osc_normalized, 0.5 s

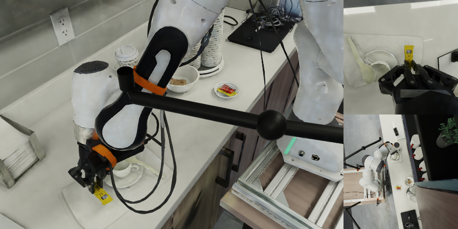R 339 528 49, -5 22 -97, 9 97 21, 22. Camera -125 732 729, 49 -55 -68, -75 -66 -2

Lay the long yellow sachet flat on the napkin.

[-0.013, 0.015, -0.085, 0.000, 0.000, 0.000, 1.00]
